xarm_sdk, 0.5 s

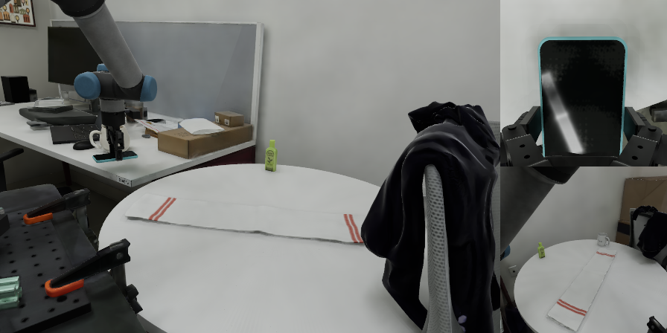R 776 -18 53, 0 1 -100, -87 -49 0, 68. Camera -388 -354 423, 94 -11 -33, -10 -99 6
arm.set_servo_cartesian([776.5, -18.5, 53.2, 180.0, 0.4, -60.7])
arm.set_gripper_position(682)

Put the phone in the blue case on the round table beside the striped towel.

arm.set_servo_cartesian([723.3, -51.2, 88.3, 180.0, 0.3, -60.6])
arm.set_gripper_position(285)
